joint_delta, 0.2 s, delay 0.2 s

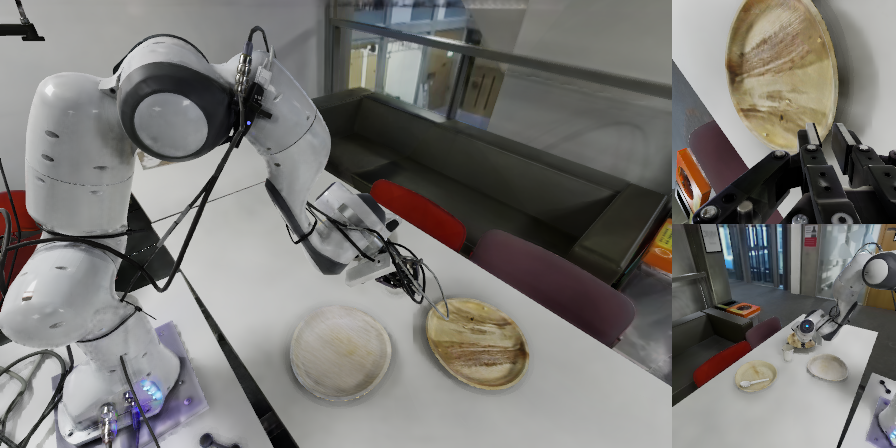R joints -23 24 7 -123 -102 151 43, 598 -222 122, 40 -59 -70, -38 59 -71, 17. Camera 100 -523 765, 48 61 -63, 80 -60 3

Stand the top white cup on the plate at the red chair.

R480488539519803504299527
